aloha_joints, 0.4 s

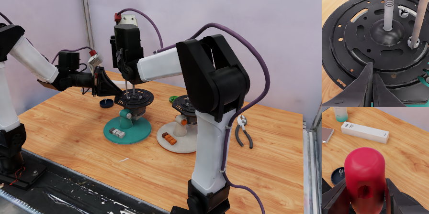R joints 56 93 67 24 25 1, 345 72 298, 86 51 -3, 51 -86 -1, 28. L joints -6 94 38 42 61 15, 360 122 146, 38 -92 -13, -92 -38 -2, 0. Camera -369 -308 585, 81 28 -52, 33 -94 1
[-0.107, 1.643, 0.660, 0.725, 1.059, 0.254, 0.00, 0.969, 1.615, 1.164, 0.425, 0.437, 0.010, 0.32]

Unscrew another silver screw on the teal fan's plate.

[-0.107, 1.643, 0.660, 0.725, 1.059, 0.254, 0.00, 0.777, 1.575, 1.113, 0.379, -0.157, -0.004, 0.00]
